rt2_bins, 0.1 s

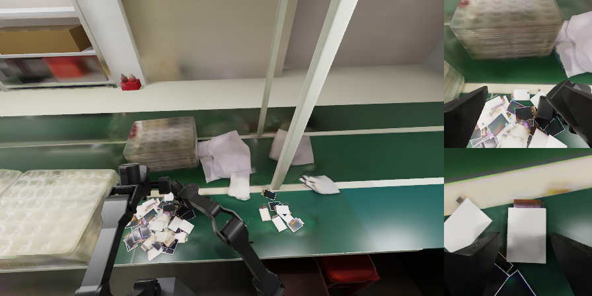R 391 88 20, 42 -7 -91, -19 -98 -2, 57. L 352 232 280, 76 4 -65, 3 -100 -2, 86. Camera -62 -54 881, 70 -1 -71, -4 -100 -2

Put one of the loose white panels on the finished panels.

0 128 128 129 128 128 128 85 128 128 128 128 128 128 0
